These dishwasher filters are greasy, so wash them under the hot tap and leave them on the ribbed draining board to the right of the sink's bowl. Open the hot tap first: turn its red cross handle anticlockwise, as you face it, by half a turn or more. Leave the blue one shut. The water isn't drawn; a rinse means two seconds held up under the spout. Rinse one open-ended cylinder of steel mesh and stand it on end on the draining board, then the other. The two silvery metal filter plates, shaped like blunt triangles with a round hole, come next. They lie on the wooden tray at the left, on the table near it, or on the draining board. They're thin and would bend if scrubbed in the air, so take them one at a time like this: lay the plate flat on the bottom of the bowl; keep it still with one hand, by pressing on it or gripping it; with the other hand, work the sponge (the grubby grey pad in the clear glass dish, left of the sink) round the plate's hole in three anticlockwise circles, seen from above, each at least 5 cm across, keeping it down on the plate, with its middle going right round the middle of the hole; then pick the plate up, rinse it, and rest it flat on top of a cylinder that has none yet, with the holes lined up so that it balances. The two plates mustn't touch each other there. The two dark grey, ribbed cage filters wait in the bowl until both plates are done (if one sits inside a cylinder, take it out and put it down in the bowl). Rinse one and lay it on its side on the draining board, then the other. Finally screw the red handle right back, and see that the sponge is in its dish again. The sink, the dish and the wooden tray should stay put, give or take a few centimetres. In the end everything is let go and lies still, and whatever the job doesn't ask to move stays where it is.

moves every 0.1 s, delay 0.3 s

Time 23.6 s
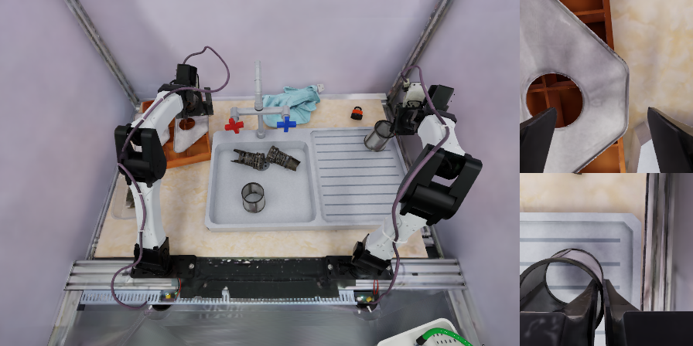C561 R608679391499570571600500501007 L430689422492579561599500512087

R501505498
hold
hold
R500500500500500500534
R500500500500500500534
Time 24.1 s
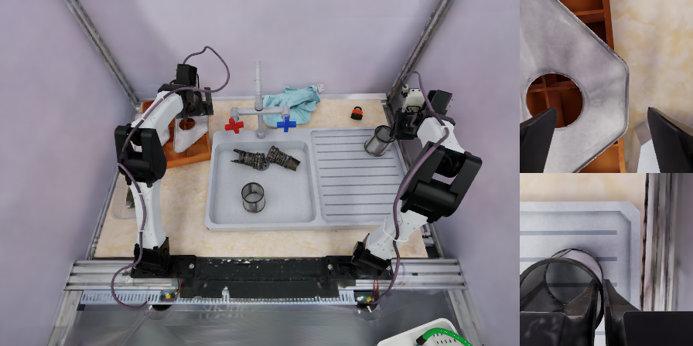C561 R610684390500573568600501500007 L430689422492579561599500512087

R500500500500500500530
hold
hold
hold
hold
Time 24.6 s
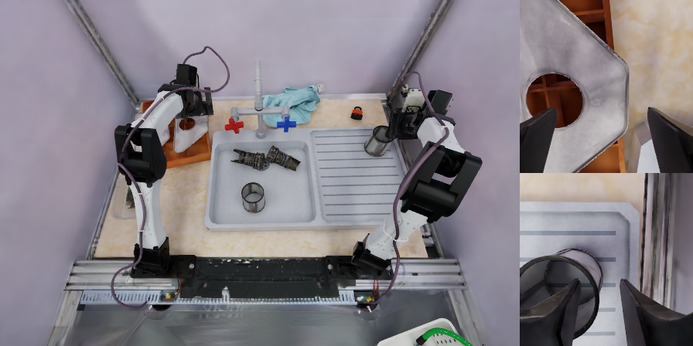C561 R610684390500573568600500500040 L430689422492579561599500512087

R496490495497500502500
R493481490495500503500
R485462488495497502500
R478443489498495500500
R461444486502490497500
R444450480504485496500
R424467472503481496500
R414485465501480498500
